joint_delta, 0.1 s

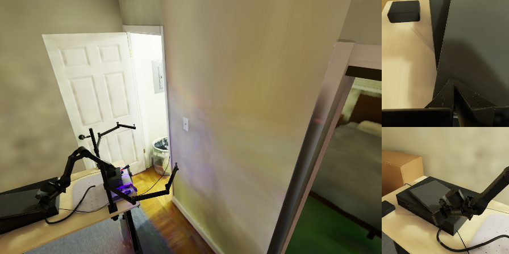R joints 24 122 62 26 22 15, 505 153 35, 86 -2 -52, -4 -100 -2, 0. Camera -85 1446 1167, -37 -80 -47, -91 42 0

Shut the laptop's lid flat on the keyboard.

R500502500493496499500
